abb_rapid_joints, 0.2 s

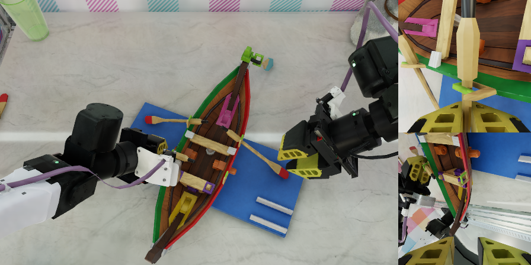R joints 15 82 70 -69 -45 43, 226 -125 206, -8 70 -71, -45 -65 -60, 19. L joints -28 81 35 2 16 76, 298 97 89, 47 -56 -68, -75 14 -64, 5. Camera 12 2 714, 46 3 -89, 1 -100 -2
T_ROB_R: MoveAbsJ [14.9,82.0,69.7,-69.4,-44.6,43.5], vmax, fine, tool0;
T_ROB_R: g_MoveTo 19.3;
T_ROB_L: MoveAbsJ [-28.2,81.0,34.6,2.4,16.1,76.4], vmax, fine, tool0;
T_ROB_L: g_MoveTo 5.2;

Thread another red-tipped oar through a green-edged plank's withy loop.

T_ROB_R: g_MoveTo 20.0;
T_ROB_L: MoveAbsJ [-22.2,85.9,33.5,7.9,34.9,78.3], vmax, fine, tool0;
T_ROB_L: g_MoveTo 0.0;
